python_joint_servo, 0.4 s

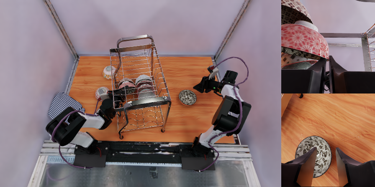R joints -25 95 61 -22 -56 -32, 378 -337 124, 63 62 -46, 55 -78 -29, 35. L joints -37 81 14 68 -25 -91, 324 111 180, 98 -21 -1, 1 3 100, 6. Camera -178 -5 961, 51 3 -86, 3 -100 -2
right.servo_j([-0.443, 1.652, 1.056, -0.384, -0.985, -0.564])
right.gripper.move(0.035)
left.servo_j([-0.647, 1.420, 0.251, 1.180, -0.437, -1.594])
left.gripper.move(0.006)

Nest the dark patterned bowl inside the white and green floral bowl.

right.gripper.move(0.036)
left.servo_j([-0.658, 1.390, 0.241, 1.178, -0.457, -1.611])
left.gripper.move(0.000)
